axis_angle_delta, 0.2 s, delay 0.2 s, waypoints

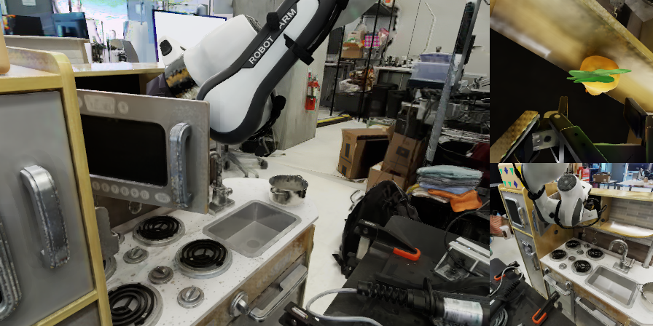R 809 96 304, 76 33 -56, -56 77 -30, 60. Camera 222 402 476, 59 -72 -36, -76 -65 4

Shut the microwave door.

position: -8.1 -4.1 6.9; rotation: 0.11 0.64 -0.76 28.8; gripper: 6.0
